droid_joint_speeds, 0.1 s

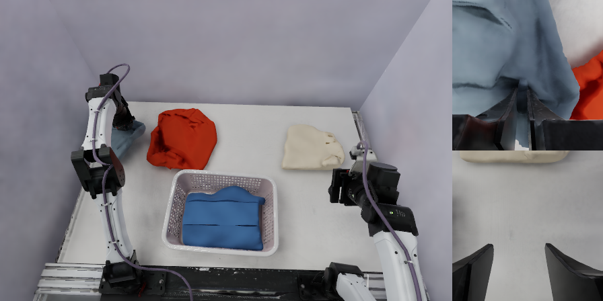R joints -6 51 51 -44 -6 -6, 251 -320 190, 73 3 -69, 4 -100 0, 56. L joints 11 139 138 -65 -5 -18, 522 415 110, 37 17 -91, 50 -87 4, 10. Camera -89 23 926, 54 1 -84, 3 -100 1

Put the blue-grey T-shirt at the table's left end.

[0.00, 0.00, 0.00, 0.00, 0.00, 0.00, 0.36, 0.00, 0.00, -0.29, 0.25, -0.01, -0.03, 1.00]
